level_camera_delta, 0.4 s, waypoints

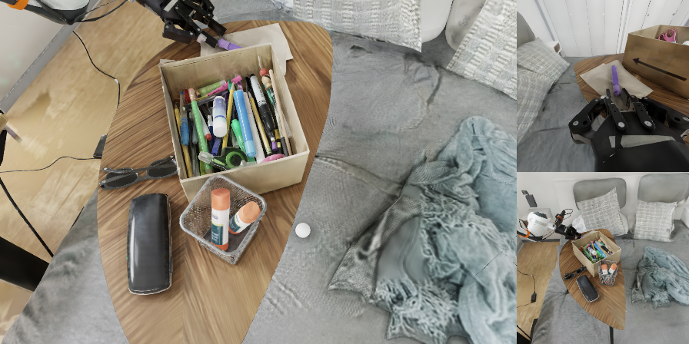R -88 628 631, 82 41 -39, -43 0 -90, 32. Camera 648, 0 89 45, 100 0 0

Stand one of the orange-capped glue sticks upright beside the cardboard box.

R494458498505502500499
